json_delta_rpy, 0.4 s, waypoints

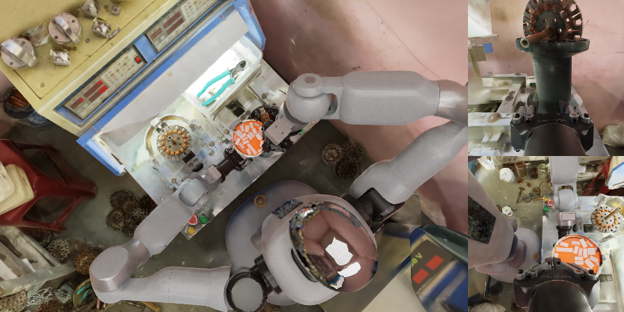R 270 -47 301, -4 35 -94, 99 14 1, 4. L 333 -71 46, 12 -93 -35, -99 -13 1, 45. Camera 189 106 1344, 11 -7 -99, -57 -82 -1

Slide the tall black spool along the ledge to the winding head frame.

{"right": {"position": {"x": 0.6, "y": 0.1, "z": 0.1}, "rotation": {"roll": -0.1, "pitch": 0.5, "yaw": -0.5}, "grip": 0.00}, "left": {"position": {"x": 1.2, "y": 1.9, "z": 0.7}, "rotation": {"roll": -0.1, "pitch": -0.3, "yaw": 0.2}, "grip": 0.44}}
